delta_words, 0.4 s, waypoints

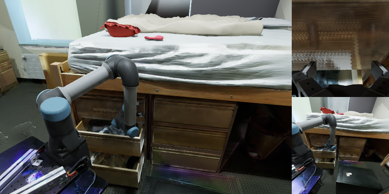R -88 834 1220, 13 70 71, 99 -1 -17, 85. Camera 1432, 0 48 88, 100 0 0

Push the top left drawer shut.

R right 3 down 1 away 12 tipaway 0 open 1
